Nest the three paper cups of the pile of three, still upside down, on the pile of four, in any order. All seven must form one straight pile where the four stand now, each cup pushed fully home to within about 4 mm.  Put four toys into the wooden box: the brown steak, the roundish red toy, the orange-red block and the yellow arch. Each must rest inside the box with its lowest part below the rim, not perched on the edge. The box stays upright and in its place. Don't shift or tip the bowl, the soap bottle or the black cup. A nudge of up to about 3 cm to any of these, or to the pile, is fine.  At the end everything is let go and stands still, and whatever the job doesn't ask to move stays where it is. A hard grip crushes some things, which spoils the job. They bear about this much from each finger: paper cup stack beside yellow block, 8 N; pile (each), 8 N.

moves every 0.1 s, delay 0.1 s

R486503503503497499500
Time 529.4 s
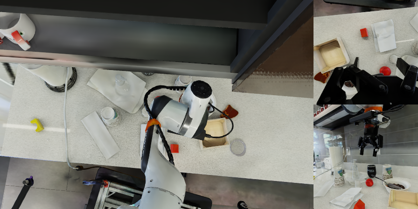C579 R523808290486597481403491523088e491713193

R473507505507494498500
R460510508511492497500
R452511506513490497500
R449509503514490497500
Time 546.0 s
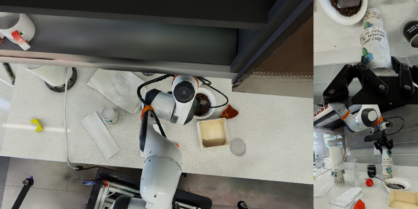C579 R534808347513588546404500527064e494715211

R499498498
R500499498
R500499498
R500499498
R499499498
R499499498
R499499498
R499499498
R499499498
R499499498
R499500498
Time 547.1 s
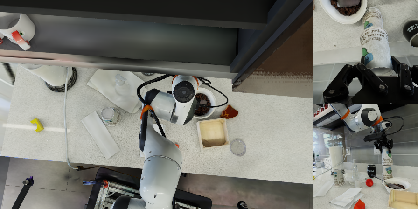C579 R534807347513588546404500527064e494715211

R499501498
R499501498
R499501498
R499502496
R499503495
R499505496
R499506497
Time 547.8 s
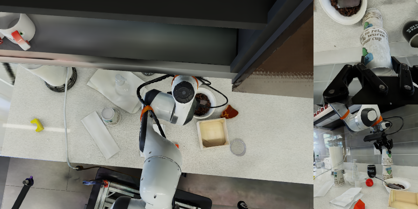C579 R533808346512588546404500527064e494715210

R500507498
R500508500
R500509501
R501510502
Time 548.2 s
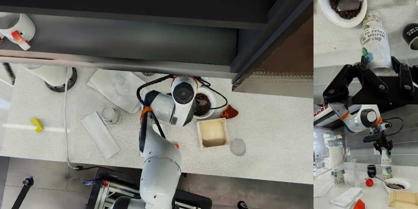C579 R533810345512589545404500527064e494715210

R501511503
R501511504
R502512505
R502513506
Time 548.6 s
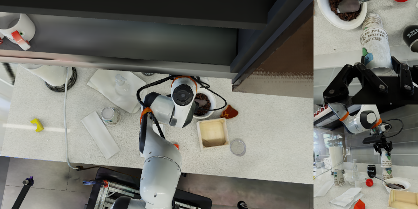C579 R533812344512589545404500527064e494715210

R502514507
R502513508
R502513508
R502513508
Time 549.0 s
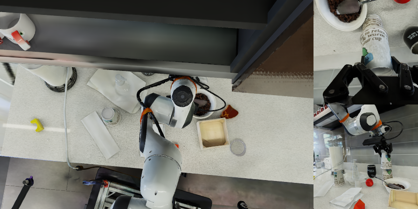C579 R533814344512589545404500527064e494715211

R502514507
R502514507
R502514507
R502514507
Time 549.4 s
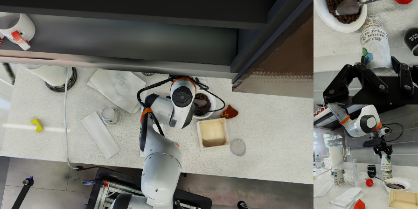C579 R533817344512589545404500527064e495715213

R502514507
R502513507
R502514507
R502514507
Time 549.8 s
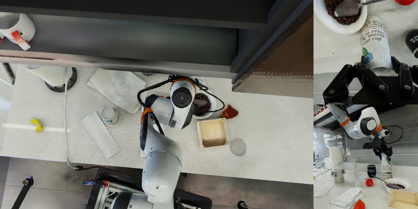C579 R533820344512589545404500527064e495716214

R502514507
R502514507
R502514507
R502514507
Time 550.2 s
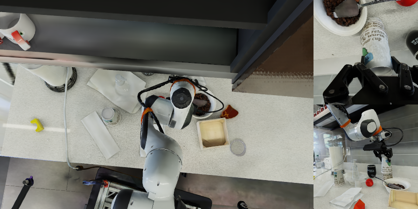C579 R533823344512589545404500527064e496716215

R502514507
R502514507
R502514507
R502514506
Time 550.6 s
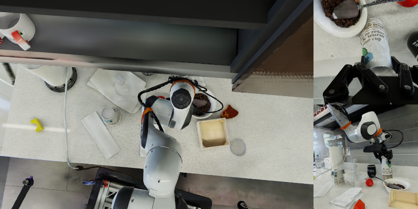C579 R533826344512589545404500527064e496717217

R502515506
R502514506
R502515506
R502515506
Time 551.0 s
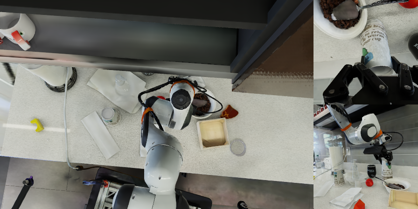C579 R533828344512589545404500527064e497717219

R502515506
R502514506
R502513506
R501512506
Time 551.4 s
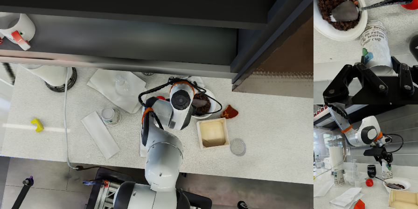C579 R533831344513589545404500527064e497718220

R501512506
R501512506
R502512505
R502512505
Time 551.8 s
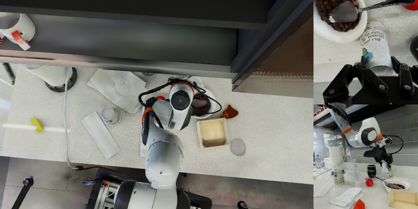C579 R533833344512589545404500527064e497718221

R502512505
R502512505
R502512505
R502512505
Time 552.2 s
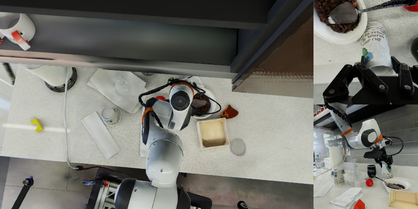C579 R533834344513589545404500527064e498719222

R502513505
R502514505
R502515504
R501517503
